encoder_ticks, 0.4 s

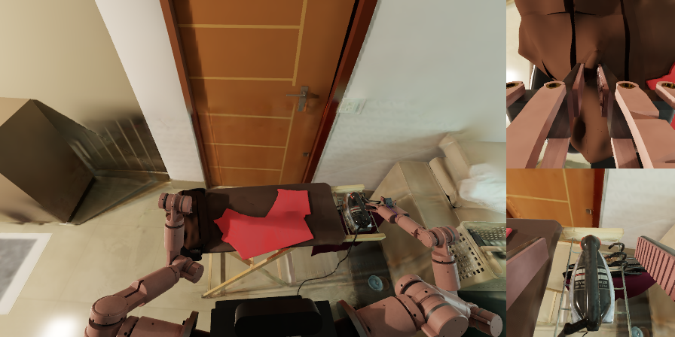R joints -122 47 159 -127 73 73 6, 490 -559 158, 83 5 -56, 5 -100 -1, 80. L joints -133 -112 91 -106 22 125 -15, 506 339 121, 37 2 -93, 7 -100 1, 13. Camera -58 46 1129, 62 -4 -78, -7 -100 -1
656,2586,3856,607,2879,2881,2118,80,539,779,3085,840,2298,3474,1872,13

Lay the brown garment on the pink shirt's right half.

715,2534,3829,559,2865,2970,2213,81,419,801,3072,858,2287,3567,1877,0
